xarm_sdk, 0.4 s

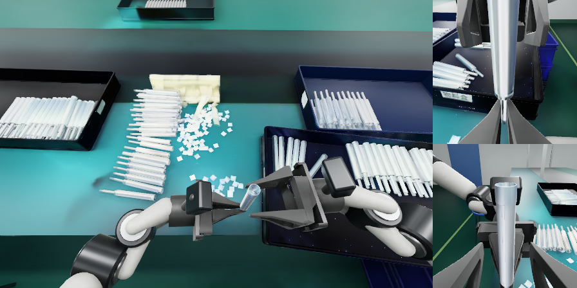R 453 101 187, -5 100 0, 100 5 0, 45. L 452 118 119, 4 -98 -17, -100 -4 -1, 6. Camera 379 168 488, 52 -2 -85, -2 -100 1
right.set_servo_cartesian([453.3, 100.7, 187.0, -58.4, -89.9, -28.6])
right.set_gripper_position(422)
left.set_servo_cartesian([452.5, 117.6, 119.2, -178.1, -80.2, -89.5])
left.set_gripper_position(56)

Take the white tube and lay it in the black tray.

right.set_servo_cartesian([454.7, 100.4, 184.3, -112.0, -89.5, 24.5])
right.set_gripper_position(434)
left.set_servo_cartesian([453.6, 116.6, 121.3, -179.4, -80.0, -88.7])
left.set_gripper_position(0)
